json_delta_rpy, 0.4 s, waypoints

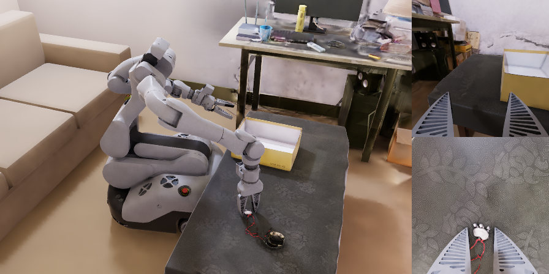R 461 -423 17, 2 -4 -100, 86 51 0, 53. L 330 264 100, 93 1 -38, 1 -100 0, 119. Base. Camera 444 -1633 1221, -11 82 -56, 99 14 0

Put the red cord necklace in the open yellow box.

{"right": {"position": {"x": -0.9, "y": -0.3, "z": -1.0}, "rotation": {"roll": 0.0, "pitch": 0.1, "yaw": -0.1}, "grip": 0.43}, "left": {"position": {"x": 0.0, "y": 0.0, "z": 0.1}}}
